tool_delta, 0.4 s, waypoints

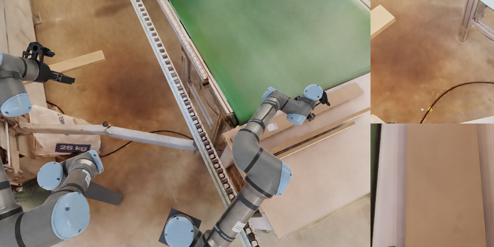R 682 1137 586, 31 94 14, 42 0 -91, 87. L -505 756 555, 18 87 46, 93 0 -36, 88. Camera 1187, 0 91 41, 100 0 0

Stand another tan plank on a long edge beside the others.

R482501494500488500501
